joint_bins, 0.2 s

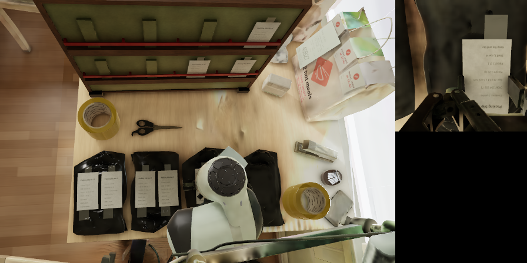R joints 6 76 66 -110 -88 118 13, 552 -231 67, 4 -4 -100, -20 98 -5, 56. Camera 469 -108 899, 28 -9 -96, 14 -98 13

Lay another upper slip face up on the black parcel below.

128 127 127 128 129 130 127 126
